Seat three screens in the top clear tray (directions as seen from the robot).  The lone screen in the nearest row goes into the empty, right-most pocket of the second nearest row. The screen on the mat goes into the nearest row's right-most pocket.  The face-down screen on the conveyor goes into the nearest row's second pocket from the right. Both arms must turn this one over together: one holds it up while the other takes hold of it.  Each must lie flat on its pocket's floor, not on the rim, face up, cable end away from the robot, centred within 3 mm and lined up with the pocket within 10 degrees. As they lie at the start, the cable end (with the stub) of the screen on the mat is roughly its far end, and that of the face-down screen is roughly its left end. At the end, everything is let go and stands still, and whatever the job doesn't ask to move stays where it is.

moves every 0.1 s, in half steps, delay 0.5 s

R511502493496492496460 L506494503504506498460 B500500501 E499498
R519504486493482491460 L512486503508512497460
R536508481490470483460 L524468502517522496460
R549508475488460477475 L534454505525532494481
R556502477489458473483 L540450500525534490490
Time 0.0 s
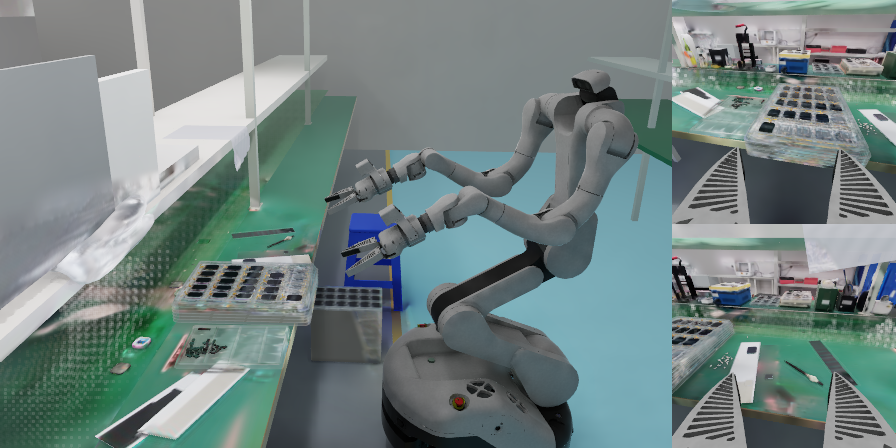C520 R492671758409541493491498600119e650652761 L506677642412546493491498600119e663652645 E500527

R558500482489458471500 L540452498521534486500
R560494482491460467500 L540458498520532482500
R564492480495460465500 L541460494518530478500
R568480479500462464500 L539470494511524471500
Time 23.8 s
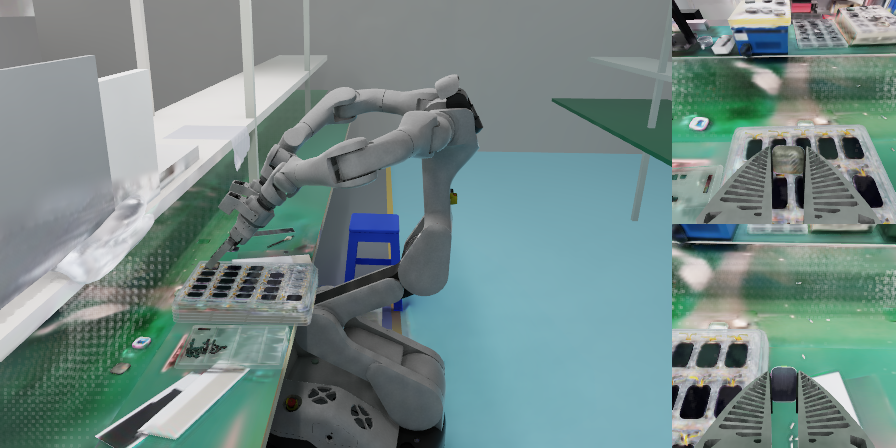C520 R415686699449586502505500600033e510589759 L410677647435575507510500599041e508574577 E500527

B477505499
B477505499
B477505500
B478504500
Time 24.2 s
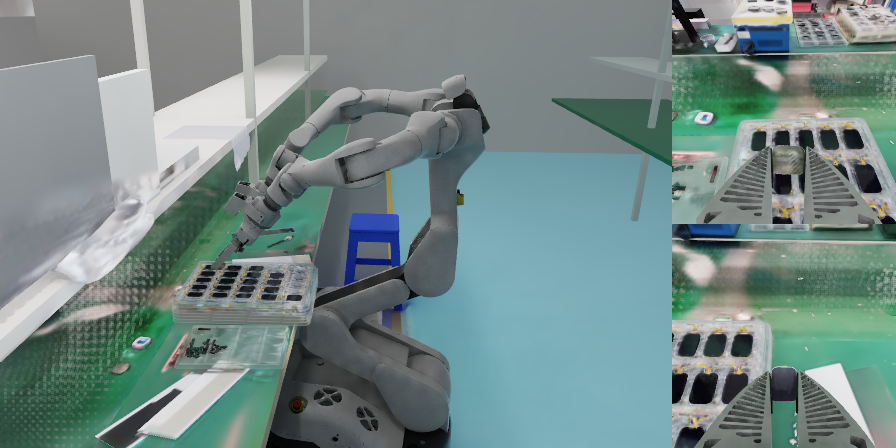C520 R420686697449586502505500600033e514589757 L414677645435575507510500599041e512574575 E500527

B478504500
B478504500
B478504499
B478504499
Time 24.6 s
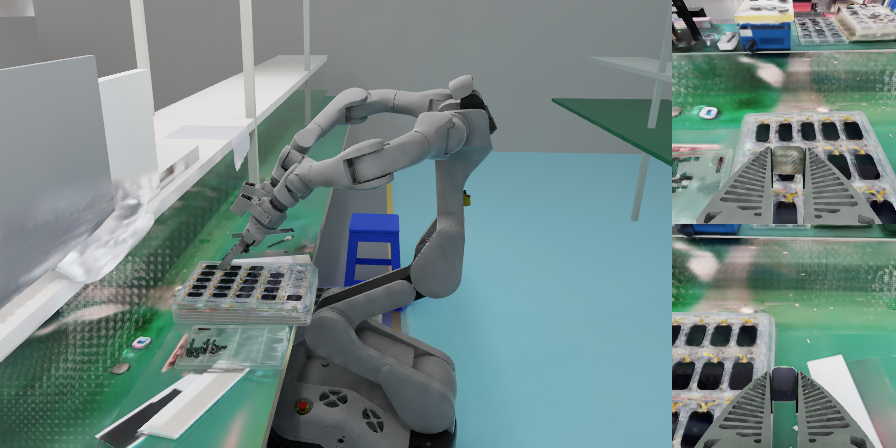C520 R424686695449586502505500600033e518589755 L418677643435575507510500599041e516574573 E500527

B478504499
B478505500
B477505500
B477505499
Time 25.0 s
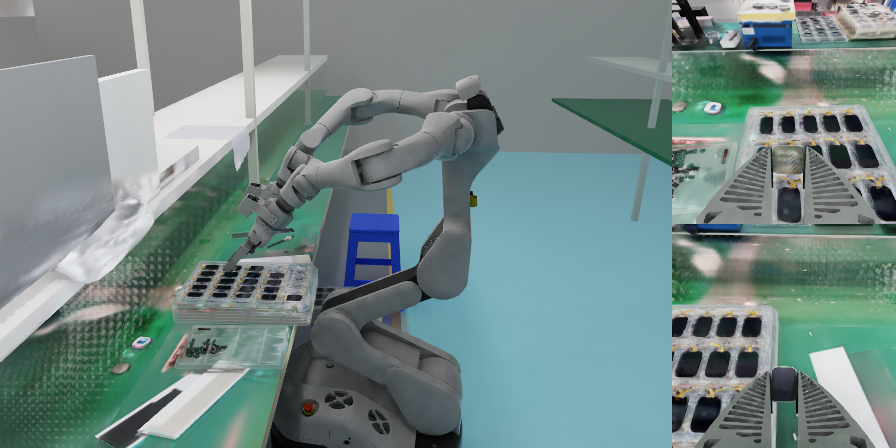C520 R429686693449586502505500600033e523589753 L424677641435575507510500599041e521574571 E500527

B477504499
B477504499
B478504500
B478504500
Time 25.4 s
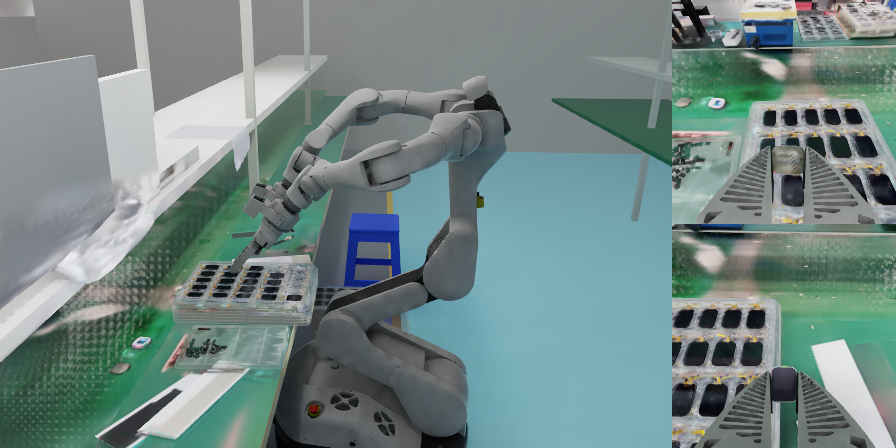C520 R433686691449586502505500600033e527589752 L427677639435575507510500599041e525574569 E500527

B478505499
B478505500
B478505499
B478504499
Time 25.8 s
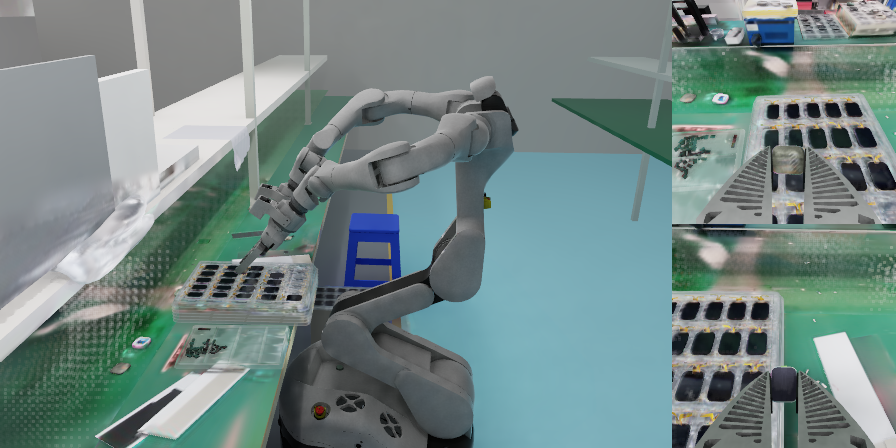C520 R438686689449586502505500600033e533589749 L433677637435575507510500599041e530574567 E500527

B477504500
B477504500
B477504499
B477504500
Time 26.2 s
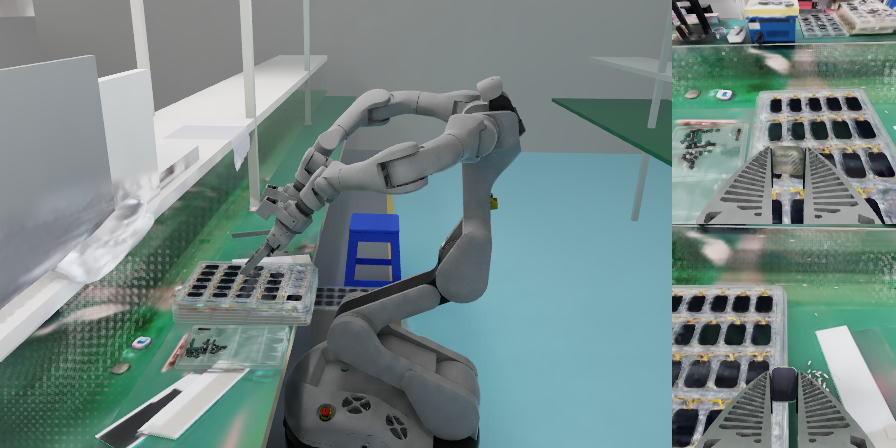C520 R442686687449586502505500600033e537589747 L437677635435575507510500599041e535574565 E500527

B478505500
B478505499
B478505499
B478504500
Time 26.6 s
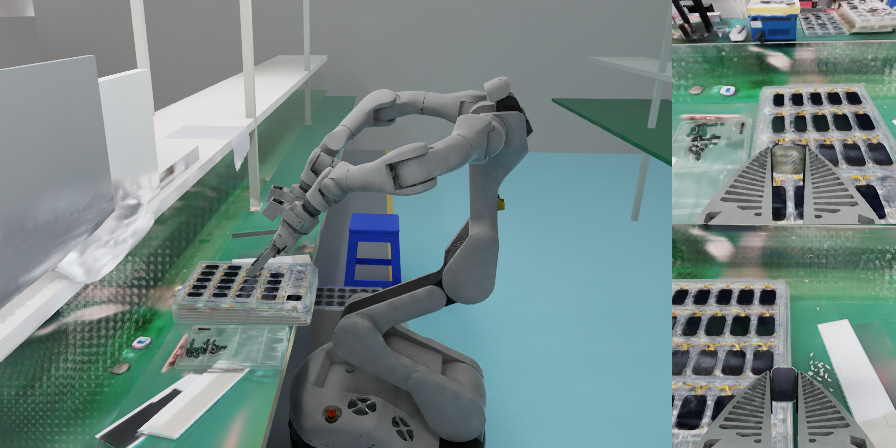C520 R447686685449586502505500600033e542589745 L442677633435575507510500599041e539574563 E500527

B478504499
B478504499
B478504499
B477504499
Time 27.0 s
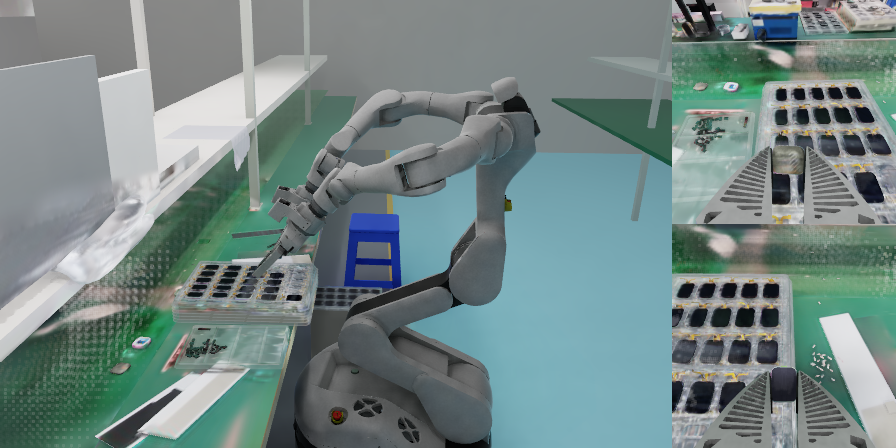C520 R452686683449586502505500600033e546589743 L446677631435575507510500599041e544574561 E500527

B477505499
B477505500
B477505500
B478504499
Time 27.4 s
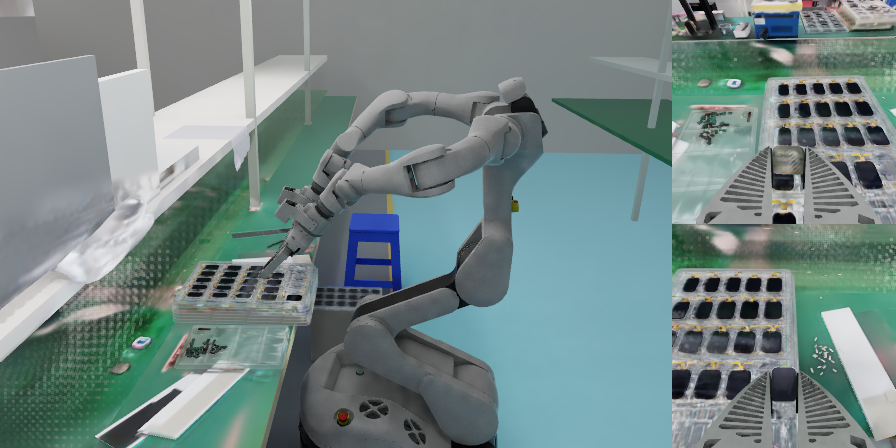C520 R456686681449586502505500600033e551589741 L451677629435575507510500599041e548574559 E500527

B478504499
B478504500
B478504500
B478505499
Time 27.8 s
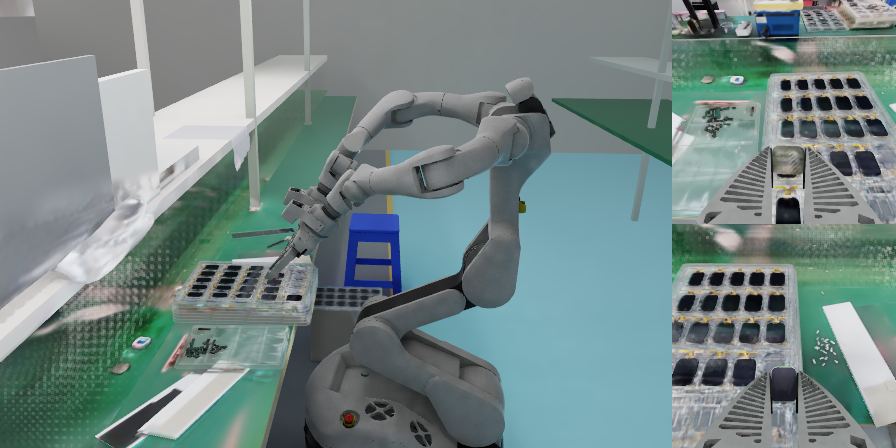C520 R461686679449586502505500600033e556589739 L455677627435575507511500599041e553574557 E500527

B478505499
B478505499
B482503500
B487502500
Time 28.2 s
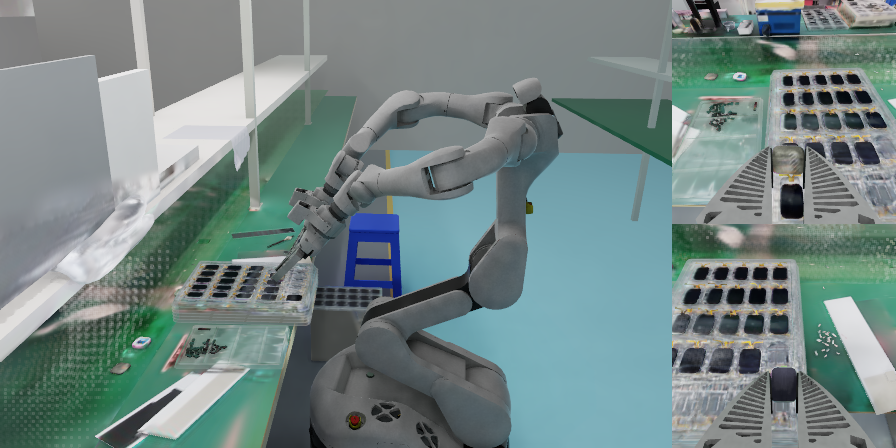C520 R465686677449586502505500600033e560589737 L460677625435575507511500599041e557574555 E500527

B492501500
hold
hold
hold
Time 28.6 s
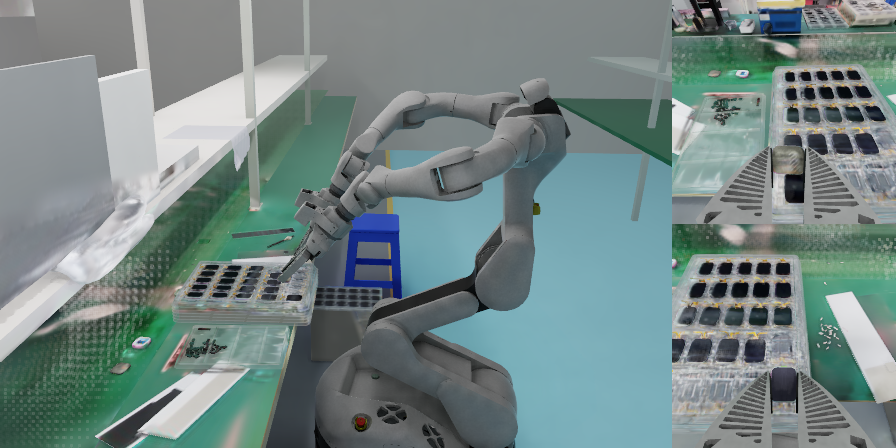C520 R470686675449586503506500600033e564589735 L464677623435575507511500599041e562574553 E500527

hold
R502510500
R504518501
R506526501
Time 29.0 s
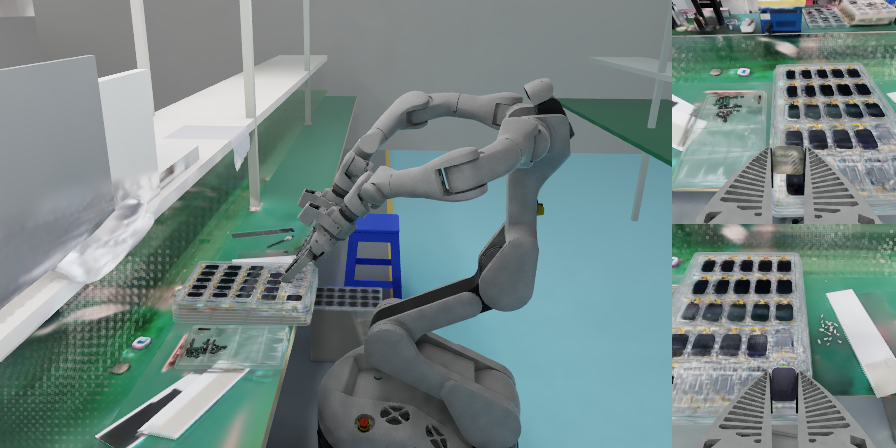C520 R472686675449586502506500600033e566589734 L466677622435575507511500599041e564574552 E500527

R504528501500500498500e496490493
R504524501e496484491
R494504499
R494506501
R497514503
R499516504e496492493
R501516504e496488493
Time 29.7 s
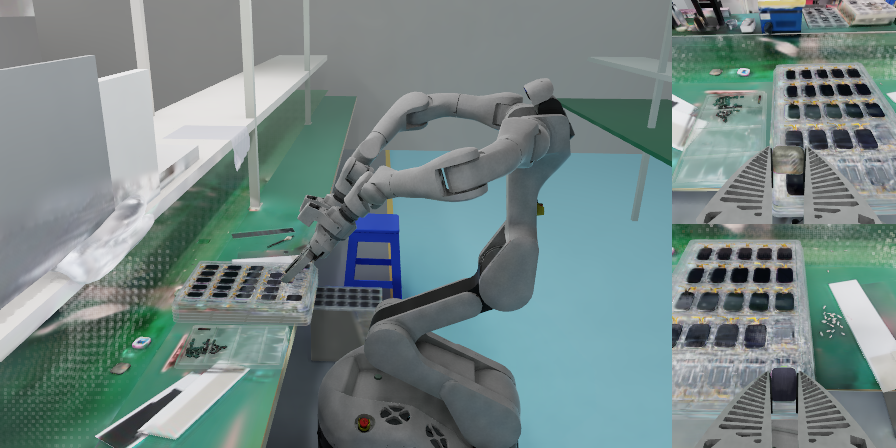C520 R473691674451587502505501600033e566589734 L466677622435575507511500599041e564574552 E500527

R496504501500502502490
R496504501
R498504502500500500504
R498504502
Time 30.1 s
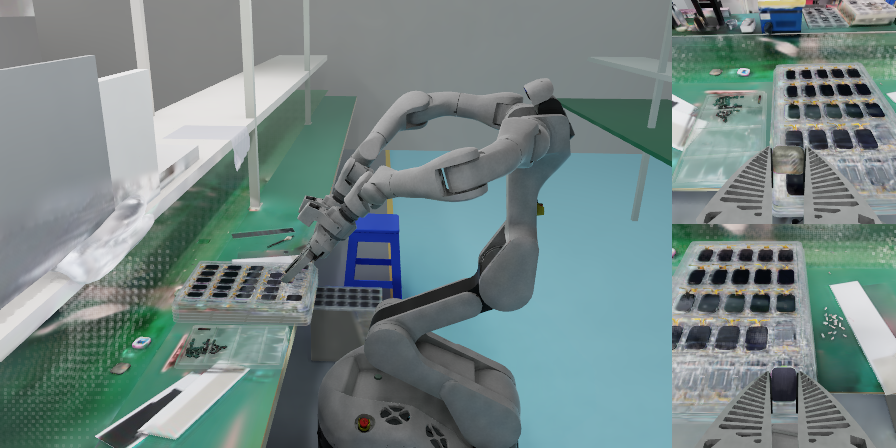C520 R473692674450587502505501600033e566588733 L466677622435575507511500599041e564574552 E500527

R499504504
R501504504
R501504504
R501504504
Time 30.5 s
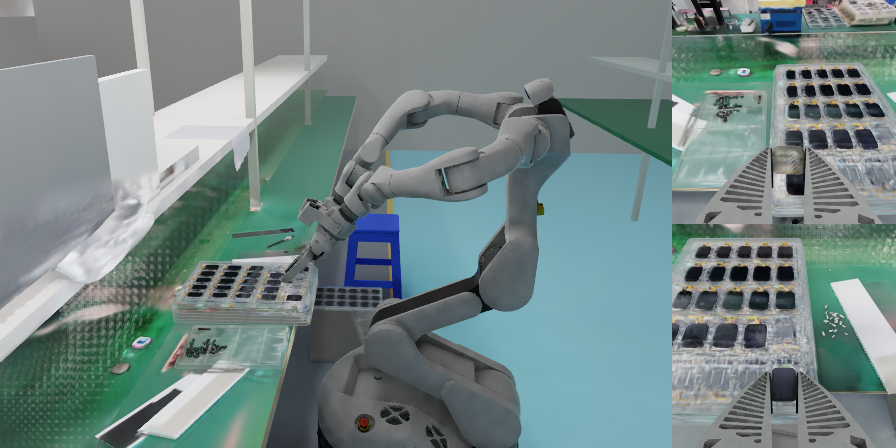C520 R473693674450586502505501600033e566587732 L466677622435575507511500599041e564574552 E500527

R500504502
R500504502
R501504504
R501502504
hold
R500504502
R501504504
R501502506
R501502506
R501502506
R501502504
R501502504
R499502504
R501502504
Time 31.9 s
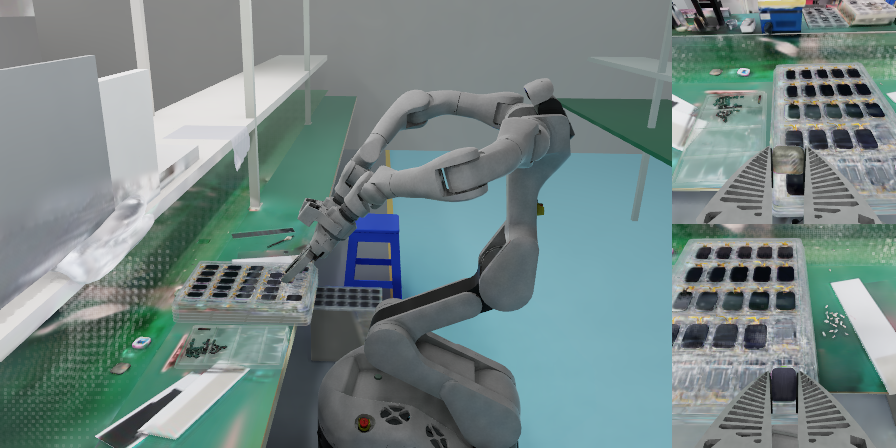C520 R472693674450586501505501600033e566587732 L466677622435575507511500599041e564574552 E500527

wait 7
R498502502502500500514
R498502502502500500506
hold
hold
hold
hold
hold
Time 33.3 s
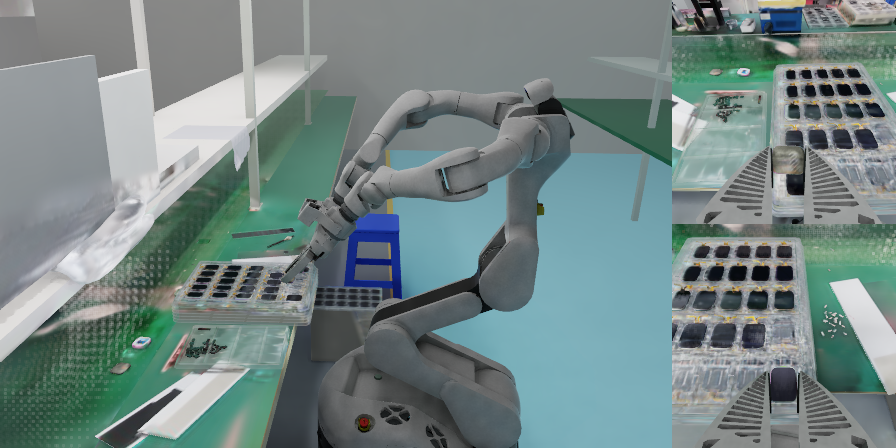C520 R473694675450586502505501600038e566587732 L466677622435575507511500599041e564574552 E500527

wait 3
R500490498 L493500516505502505500
R500482500 L488498529511504506500
R504466511489500498510 L479498556523508509500
R509456525479502496510 L469494574532510514500
R515452552460502496506 L466492581536512517500
R523456569445502493500 L469490582536512517500
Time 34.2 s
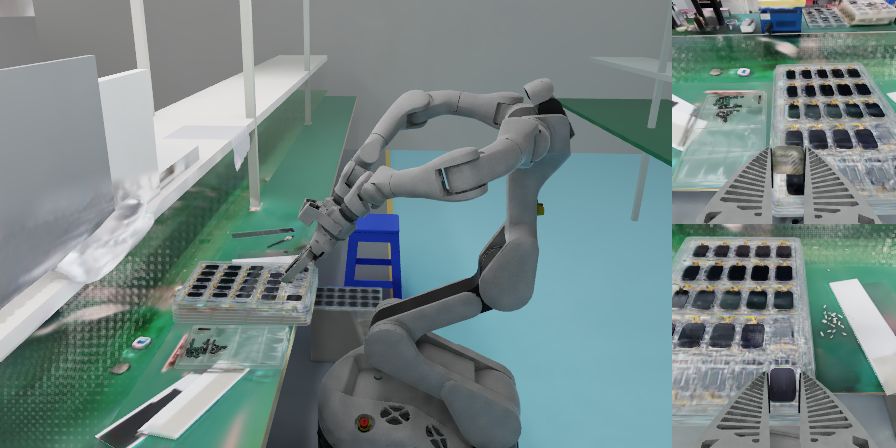C520 R473694675450587503505500600039e566586733 L466676623434575508511499599041e564574552 E500527

R525458589441506492500 L480480578534516517500
R528462592441506492500 L490468578533518521500
R530464592443504492500 L497460570531518522500
R532466591443504490500e578548569 L503458569529520522500
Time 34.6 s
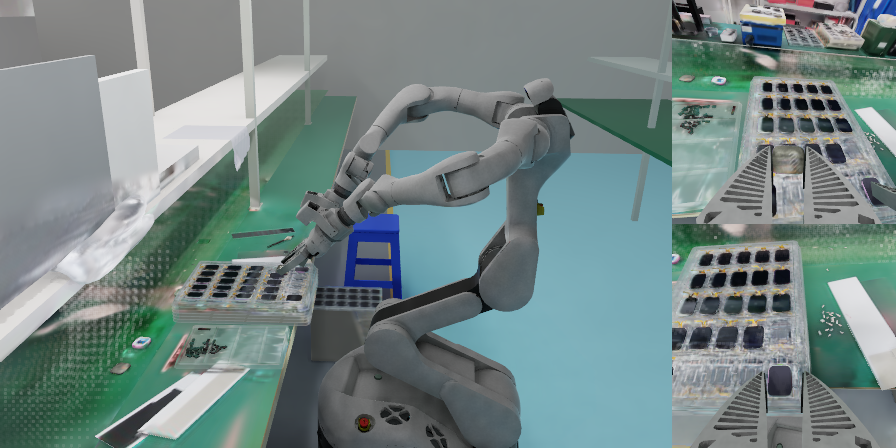C520 R475688677452587493505511599047e569583742 L461674636429566525519483597041e564577552 E500527

R535470587443504490500e561556546 L516454564527522523500
R538474580440506488500 L530452561526524525500
R542464550442504488500 L546450553524526526500
R541450520443502490500 L558450549522526526500
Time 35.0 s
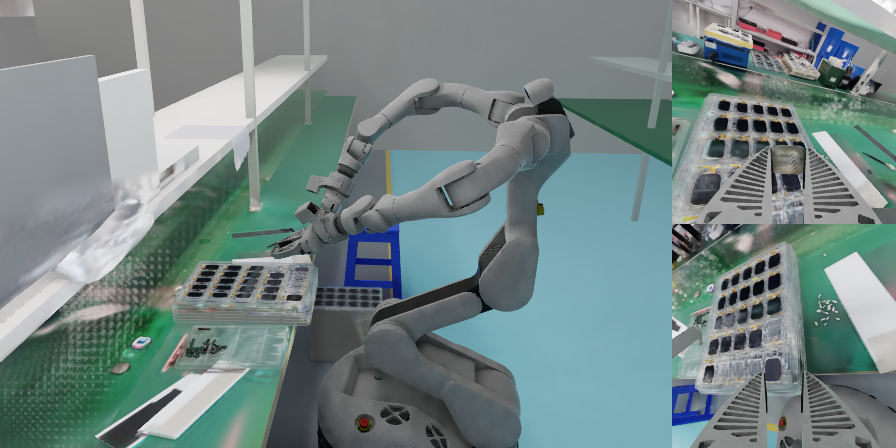C520 R480679689456579458507550586047e584583766 L457668653426546549534464587041e563583552 E500527

R545444499441502490500 L567450543522528526500
R545444490440502488500 L570452542520528524500
R546444486442502488500 L581460532517526523500
R546442484443502490500 L589464526515526523500
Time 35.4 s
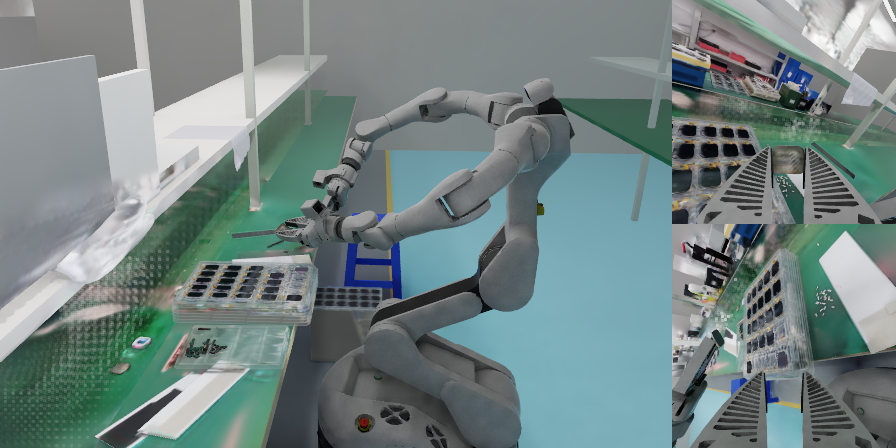C520 R487670703459557429512581558047e595593775 L462656667430522568556457571041e562589554 E500527

R546442484441500490500 L596470516513528524500
R544442484441500490500e510562481 L599472513513528524500
R537454474453500490500 L597474512513526522500e508530500
R532464467465500491500 L595474514511524520500e508530500
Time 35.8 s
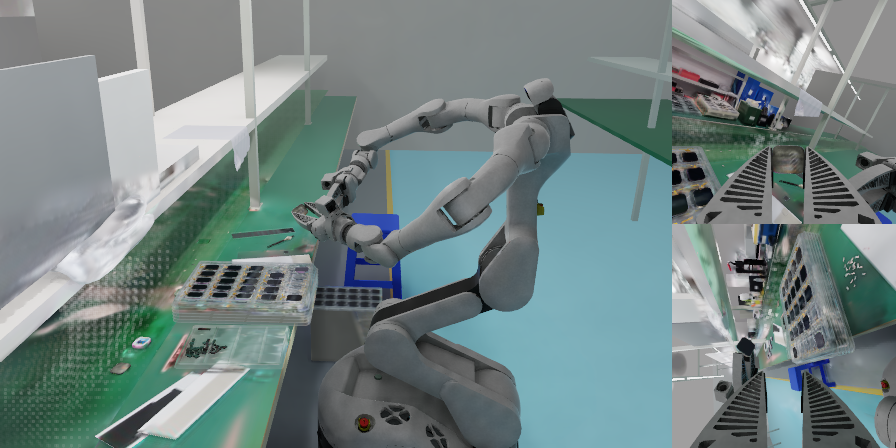C520 R495657703461525412518596519047e596602774 L475644676444499583576460551041e562594555 E500527

R518470468481502496500 L573488509507518515500
R506486472 L548492506506512511500
R501498487 L521494504503506505500
R498496498 L508498500
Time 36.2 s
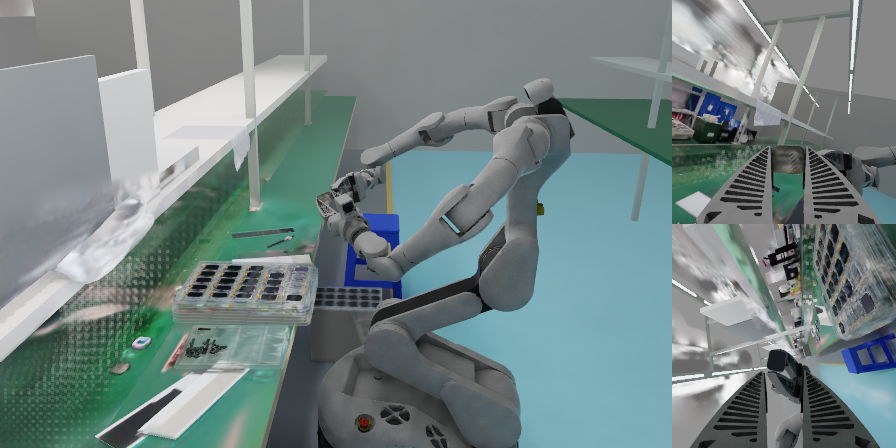C520 R503643699461491408524595480047e598612771 L495636680463482591590470531041e562599555 E500527

R497498503
R497500503
R496500501
hold
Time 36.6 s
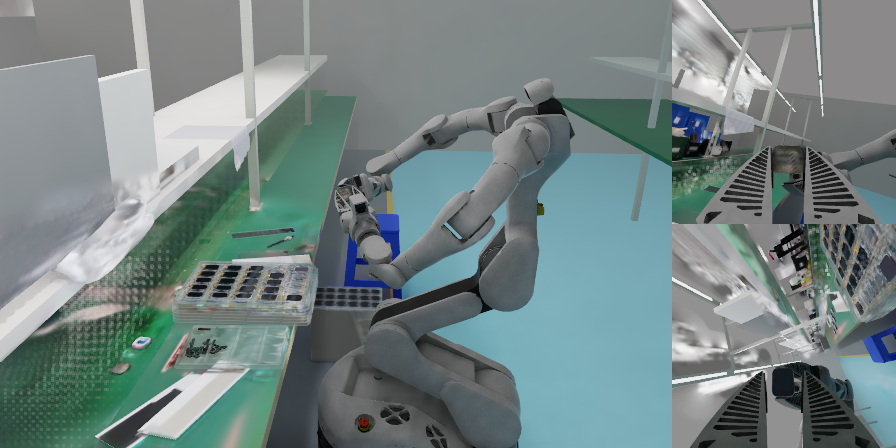C520 R507638693460481410527591469047e602614773 L508633682476474593596478519041e563602555 E500527

hold
hold
hold
hold
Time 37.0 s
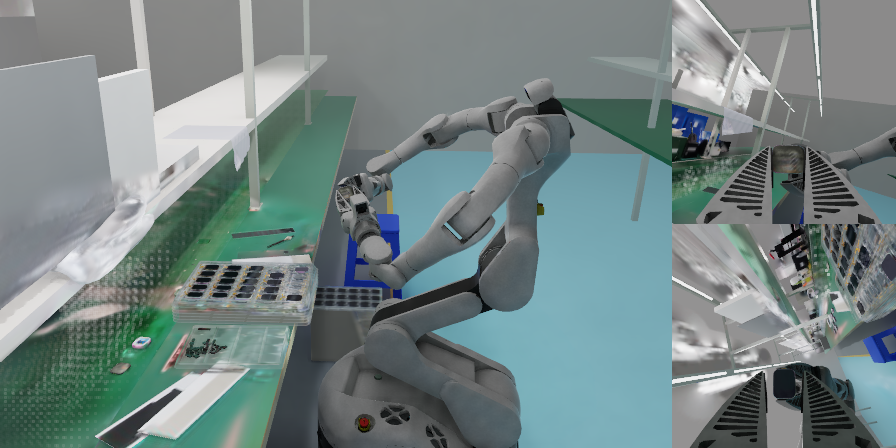C520 R507638692460481410527591469047e602613773 L508633682476474594596478518041e563602555 E500527

R500498490
R502494479
R505488466501500504500
R506486460
R504488471
R501492484
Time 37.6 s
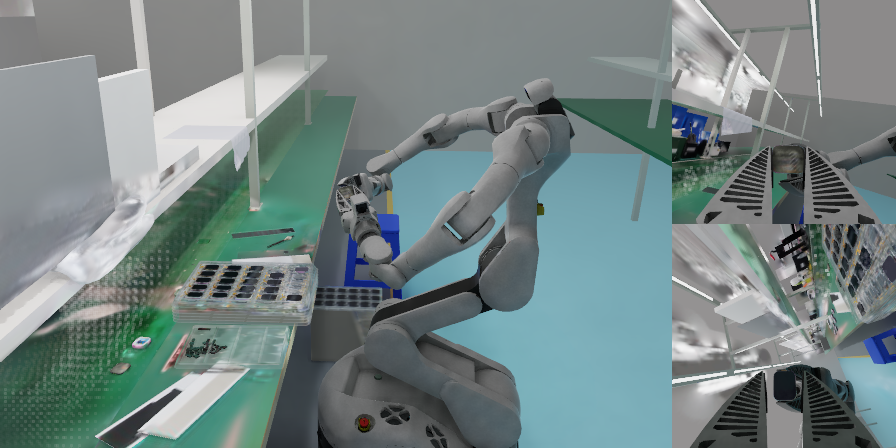C520 R506638692460481410526591469047e603613774 L508633682476474594596478518041e563602555 E500527

R498496492
hold
hold
hold
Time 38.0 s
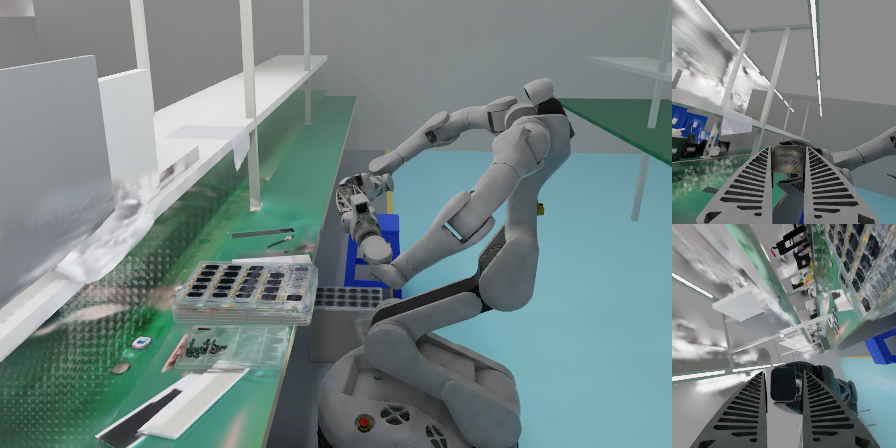C520 R507636686460481410525592469047e604611775 L508633682476474594596478518041e563602555 E500527

hold
R500502500498500500479
R500502500498500500479
R500502500500500500490
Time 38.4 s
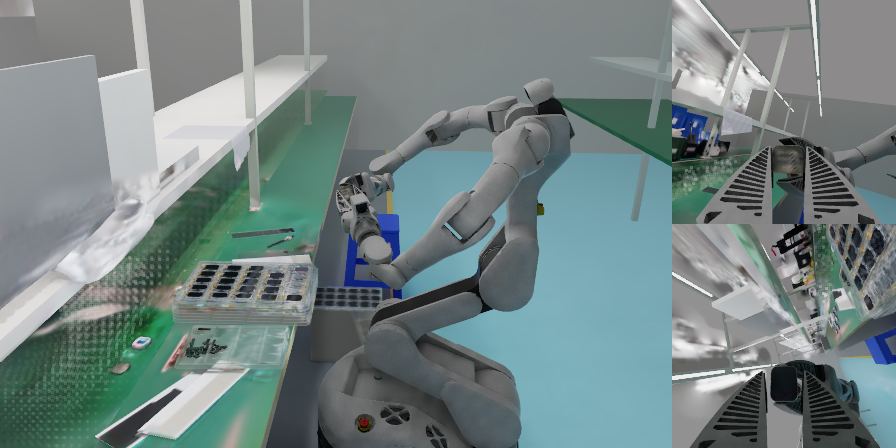C520 R507635684460481410525592469047e604611776 L508633682476474594596478518041e563602555 E500527

R500500500500500500493
R500500500500500500493
R500500500500500500493
hold
hold
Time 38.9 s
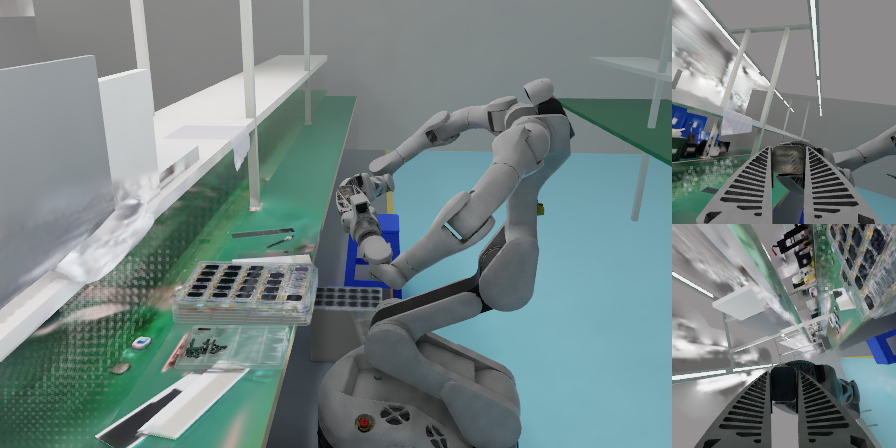C520 R507635684460480411525592468033e604611775 L509633682476474594596479518041e563602555 E500527

hold
hold
L498500500500500500515
L498500500500500500515
L498500500500500500511
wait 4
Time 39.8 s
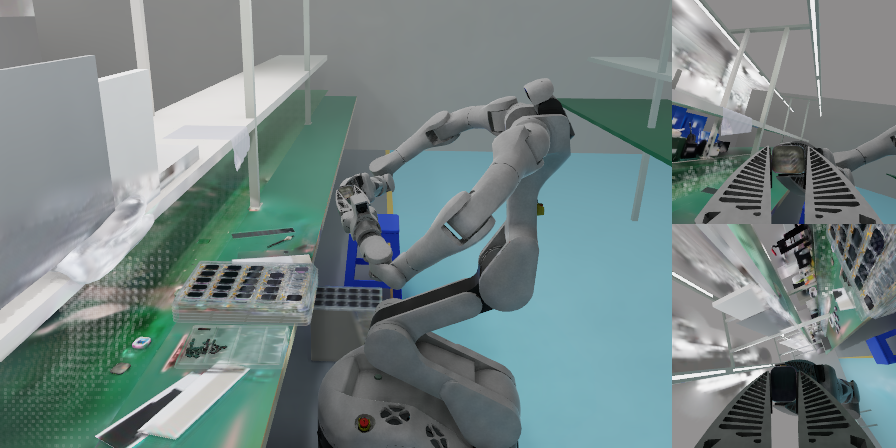C520 R507635684460480411525592469033e605611776 L509633682477474594596479518049e563602555 E500527

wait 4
R498504511 L500498490
R496508519 L502494481
R495516534502500500490 L494490462500498498484
R495522542504500499490 L489490451499496496484
R484536532521500502490 L448510448495488485493
R475550516535498503504 L411526450491480475500
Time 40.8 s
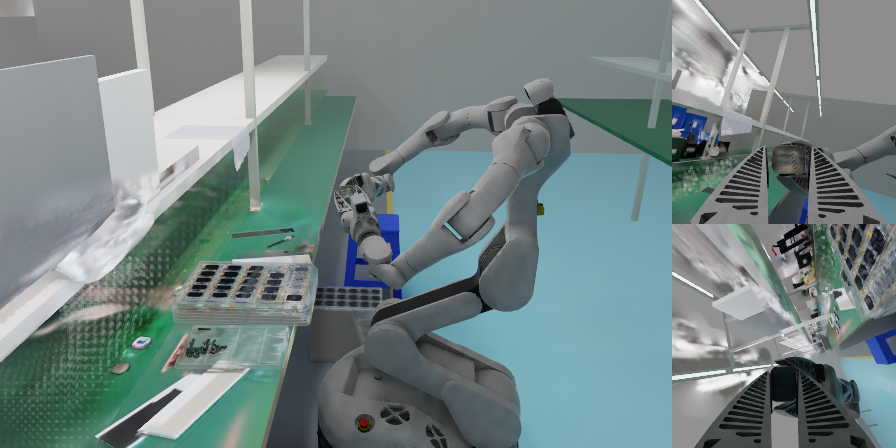C520 R507635684460480411524592469033e604611775 L509633682477474594596479518054e564602555 E500527

R465554508548498506500 L386538453487476470500
R460556505553500509490 L375540453485474468500
R456548505553500509490 L377546451483474469500
R456550505553500509490 L380550446483472469500
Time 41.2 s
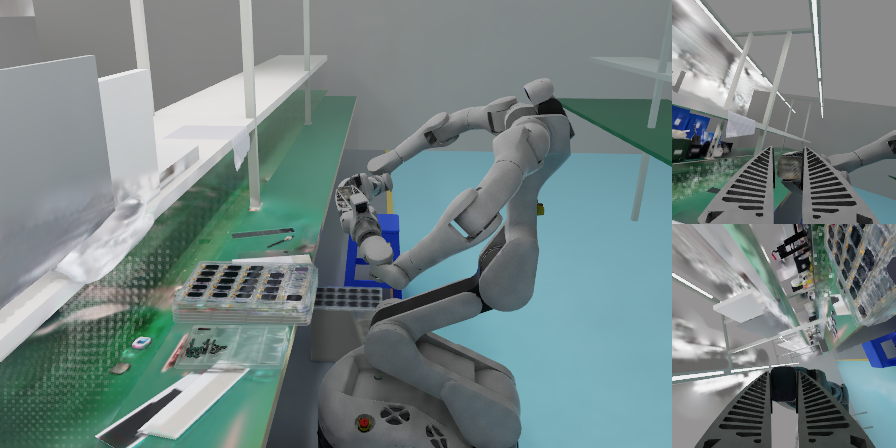C520 R506639691460484410524593473033e603611775 L506631674474475593595476520037e566599552 E500527

R456548503553500509504 L392564435478472466500
R458548503553500509500 L406578426472472463500
R457546499553498509490 L418582424470472464500
R459546490553498509490 L427580428470474466500
